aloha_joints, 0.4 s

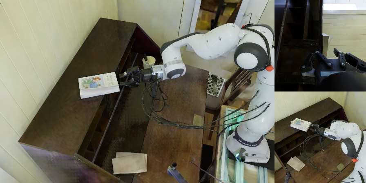R joints -22 13 5 -128 125 116 -61, 692 -36 264, 87 49 -3, 2 2 100, 60. Camera 378 709 1137, 18 -61 -77, -96 -29 0
[-0.381, 0.234, 0.090, -2.235, 2.190, 2.031, -1.062, 0.68]

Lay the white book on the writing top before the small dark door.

[-0.363, 0.294, 0.092, -2.155, 2.163, 2.053, -1.025, 0.68]
